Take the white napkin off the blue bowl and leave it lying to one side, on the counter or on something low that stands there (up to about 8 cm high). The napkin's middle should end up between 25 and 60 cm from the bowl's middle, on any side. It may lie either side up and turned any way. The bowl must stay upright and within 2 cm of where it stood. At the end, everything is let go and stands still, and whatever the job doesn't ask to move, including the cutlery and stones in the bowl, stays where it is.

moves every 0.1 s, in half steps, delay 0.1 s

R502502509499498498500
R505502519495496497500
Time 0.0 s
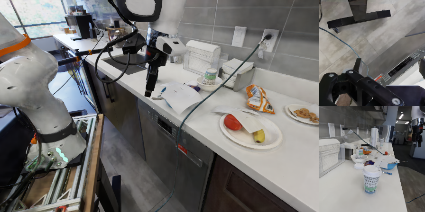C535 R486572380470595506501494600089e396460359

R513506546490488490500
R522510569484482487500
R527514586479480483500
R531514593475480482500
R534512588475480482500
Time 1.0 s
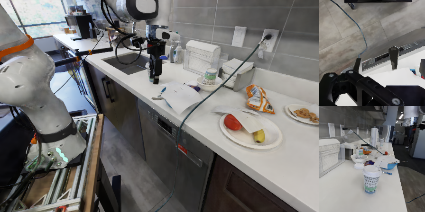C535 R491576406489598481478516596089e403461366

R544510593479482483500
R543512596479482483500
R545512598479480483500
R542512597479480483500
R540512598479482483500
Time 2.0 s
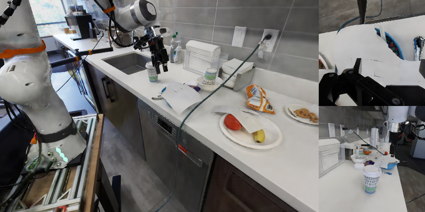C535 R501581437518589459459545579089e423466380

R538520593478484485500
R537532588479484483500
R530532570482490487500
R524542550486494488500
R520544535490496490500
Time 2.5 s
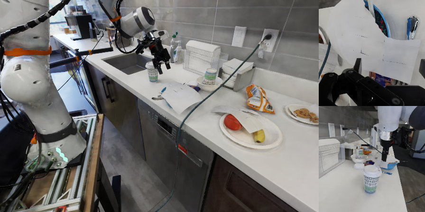C535 R506586454532581451454559566089e434475392

R519540523491496492500
R517534518492498493500
R517526515494498492500
R516520513494500492500
R514514512497500492500
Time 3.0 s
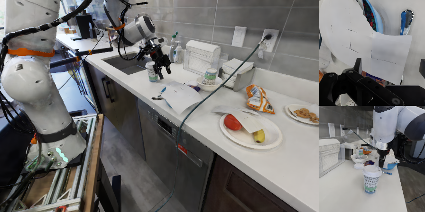C535 R507595457536578449453563562089e438480398

R512512511497500492500
R512512511497500492500
R512512511497500492500
R512510511498500494500
R512506508
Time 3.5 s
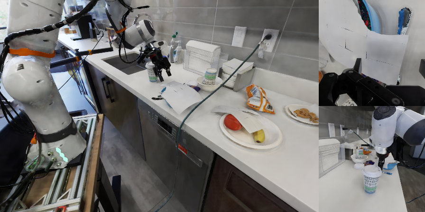C535 R507598457537577448453564561089e440482400

R512500508
R512496508
R512494508
R512494508
R509496508
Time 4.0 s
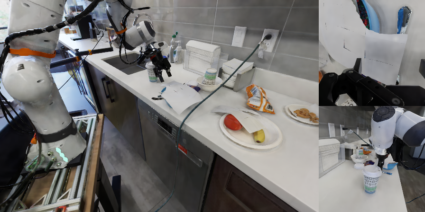C535 R508599458538576448454564561089e440483400

R505498503
hold
hold
hold
hold
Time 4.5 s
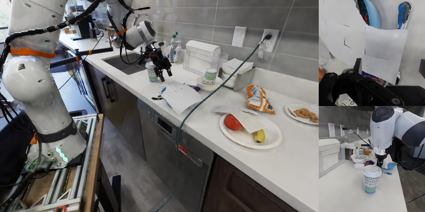C535 R509599459539576448455565561089e440484401

hold
hold
hold
R507526487497508500500
R514550473496516498500
R520562471496518498500
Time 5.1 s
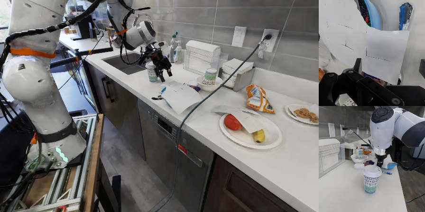C535 R509600457538575446457566561089e441484402

R529546459492512496500
R537520450489506493500
R529498459487502490500
R519486472487502490500
R504486489489500493491
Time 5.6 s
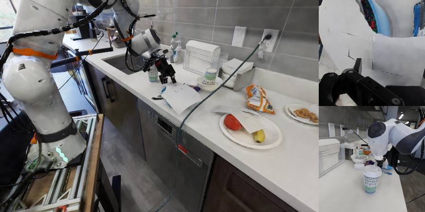C535 R515606449537570440463571560089e444488403

R498492501495500497491
R495478509499500498486
R496462511500500500492
R494444512500500500483
R489432512500500503489
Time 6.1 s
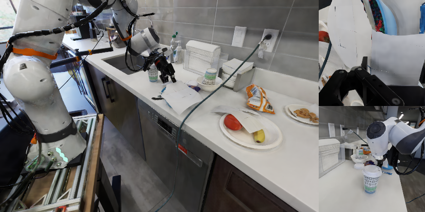C535 R515602449540566436466575557070e443488404

R485438507501500504476
R484450502501498507484
R483470498502500509460
R482486494500500510460
R482494494500500510460
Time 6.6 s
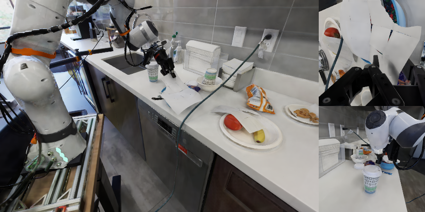C535 R516593451542565436468576556036e441486404

R482496494500500510469
R482498494500500510479
R482498494500500510488
R485496494502500509492
R489494496502498506492
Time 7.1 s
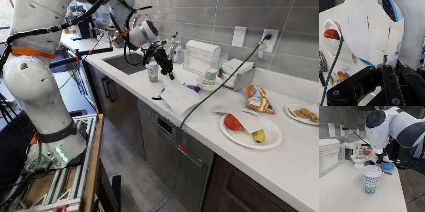C535 R515594451540566436467575556009e440486404

R493494495501498504492
R495498494
R498502494
R501504494
R502504499
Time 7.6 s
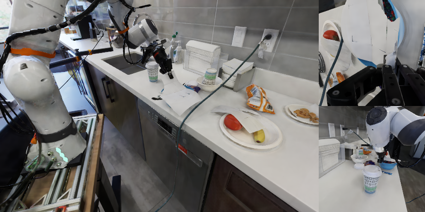C535 R513592451539567436464575556009e440484403

R503486500
R506466501
R508442497
R507424489503500500492
R508414484504502502492
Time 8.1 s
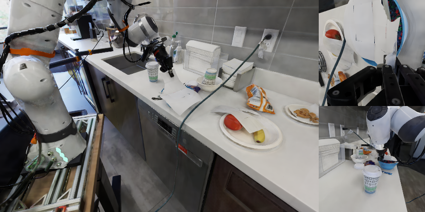C535 R514588450539567437464574557009e439483401

R507414479
R503440485
R498466488
R495490494
R496502498
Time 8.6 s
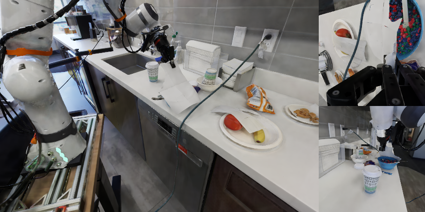C535 R516575448538569439464572559009e435477396

R497504500
hold
hold
hold
hold
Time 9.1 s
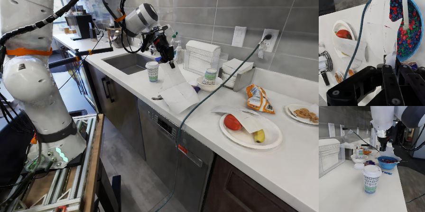C535 R515576447538569438464573558009e435477396

R502502503
R502502503
R502502503
R506486501503498500492
R510472497503496500492
R523430487504490502492
R531392475505484503492
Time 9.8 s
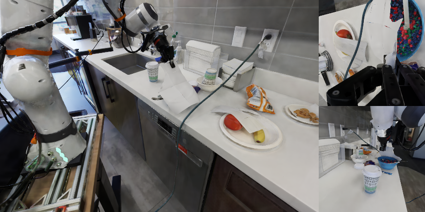C535 R516574447538569438463573558009e434476395

R538358464505480503492
R537342460508478504492
R534338460509476505492
R534342460509474505492
R533360471508470504492
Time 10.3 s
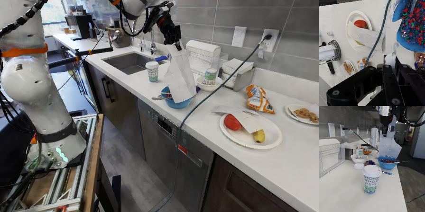C535 R523549442542571444455570555009e427469387

R532376482508468504492
R527408509507464502492
R524432530507458502492
R516464559504452502492
R510486577503446500492
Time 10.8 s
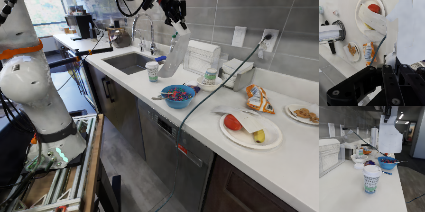C535 R528528442551574456443567547009e419465379

R504502589503444500492
R498510594500442500492
R496508565499458498492
R496506565499456496492
R499506572499452496492
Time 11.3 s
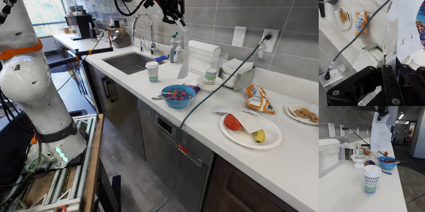C535 R529528458560576474430565529009e418464379

R501502556499462496492
R500504561499458496492
R500504574499452496492
R500504561499462496492
R500508567499458496492
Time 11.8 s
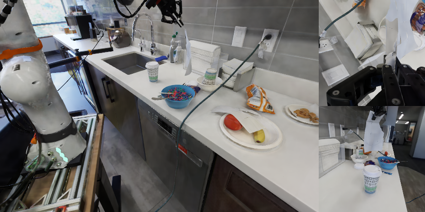C535 R528529471565576491425565511009e418464379

R498512581499452496492
R500510564499462496492
R496514569500458497492
R492514580500452497492
R493512565500462497492
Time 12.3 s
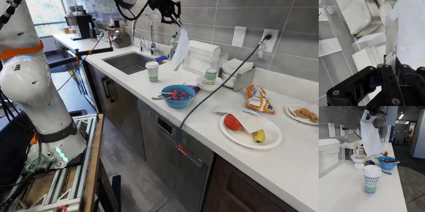C535 R528530483566575506426566493009e420465381

R489516570502460499492
R485516581502454499492
R488512566503462500492
R486514570503458500492
R484514579502452499492
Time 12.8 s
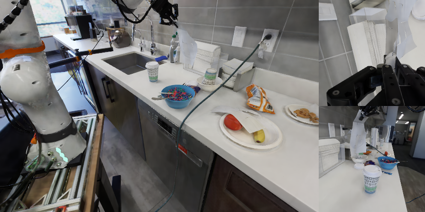C535 R525533495563575522430567475009e422467383

R490510564502462499492
R486514572503460498492
R481514582504454499492
R487510567504462499492
R483512572504460499492
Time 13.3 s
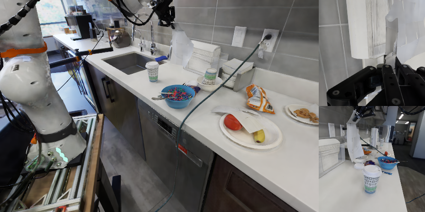C535 R521536507555575536438566458009e426468385

R478514579505454496492
R483510565506462498492
R478514571506460498492
R474516577506456498492
R478510566506462498492
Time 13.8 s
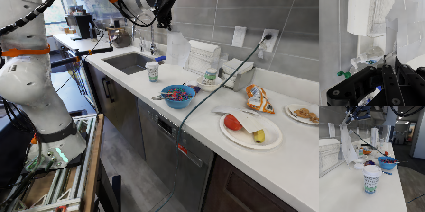C535 R516539518545575548449566445009e431471387

R476514573506460498492
R473516578508454497492
R478512566508462497492
R476514573509460498492
R474516580508456497492
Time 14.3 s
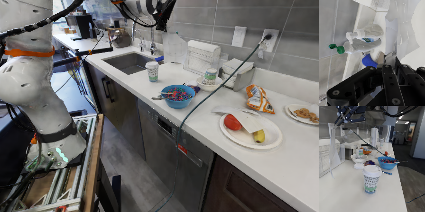C535 R509543528532575557463566435009e438475389

R480510567509464498492
R476514573507460499492
R471518579507456499492
R477514564504464499492
R473516572506460501492
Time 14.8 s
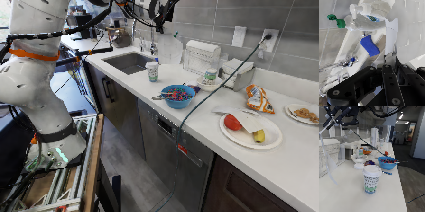C535 R503547540517574565482567428009e447484393

R470520578506456501492
R476514566506464501492
R479524563506464501492
R479536560504460499492
R480552552504458499492
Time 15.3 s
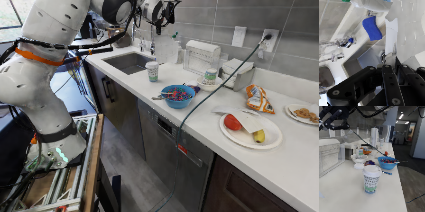C535 R498551550501574568498568426009e455494397

R485564545506458501492
R497566515504464502492
R507564489503470500492
R515544458502478499492
R519526434499486498492
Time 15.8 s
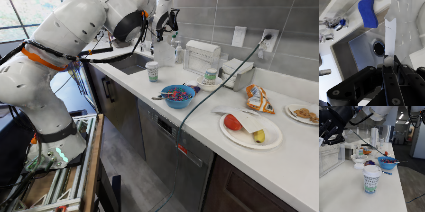C535 R497563552486574566514568428009e462506399

R518514417497490500492
R504508431496492498492
R500514426495492497492
R496520418491494495492
R499524406489494493492
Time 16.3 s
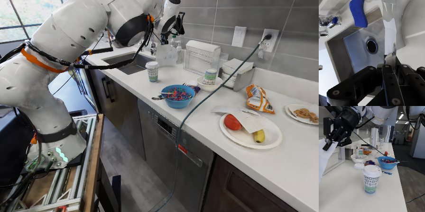C535 R503566540482573566517568429009e467506390

R496520421489494493492
R499526419488496492492
R500534416487496493492
R502542409484496492492
R498534427487496493492
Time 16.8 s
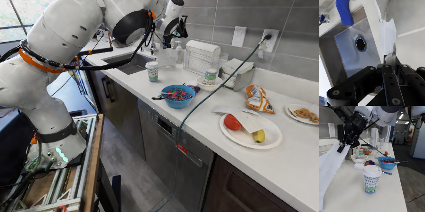C535 R506569528482576562519565426009e469503382

R500540426484496492492
R500546426483498491492
R504556418480498491492
R505548429481498489492
R509558428480498488492
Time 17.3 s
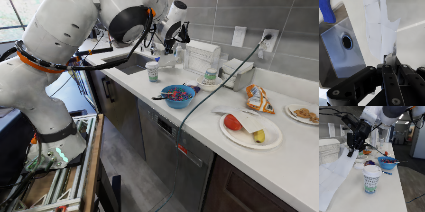C535 R508578515481580556520559422009e469500375

R511564427479498486492
R513572426479498486492
R511582430480498485492
R510588436483498485492
R509574450487498487492
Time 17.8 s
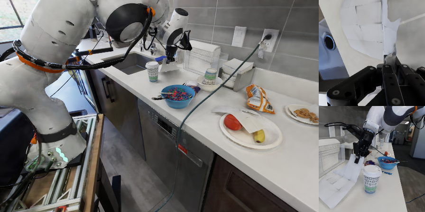C535 R510588506482585550520553418009e469500373

R507578464492498486492
R507584477496498488492
R503568488498498488492
R500560497500498490492
R501550502501498492492
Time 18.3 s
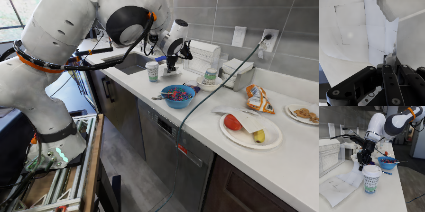C535 R511602499484588545521548415009e470502373

R502534503500498490532
R504524505500498490532
R504514505500498490530
R504510505500498490521
R504510505500498490512
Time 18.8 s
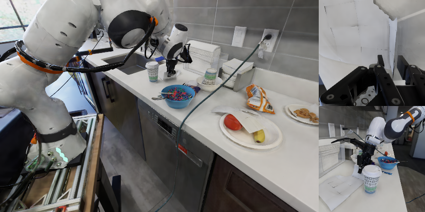C535 R511606498483588545521548415032e471504373

R504510505500498490500
R501510502501498492500
R500506500
R499502496
R501500494
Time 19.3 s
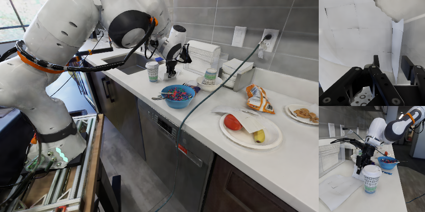C535 R511608500486588545524548415040e471504374

R501498494
R501496494
R499496496
R501488489497500500505
R503482482498500501505
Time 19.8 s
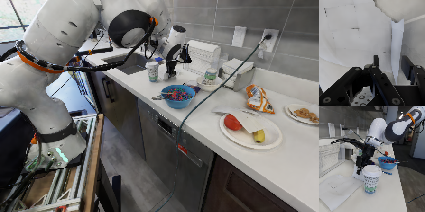C535 R511608499487588546525547415041e471504374

R508464465498500501515
R510448451498500501511
R506424447500500503521
R499408447499498506513
R494388457498498507525
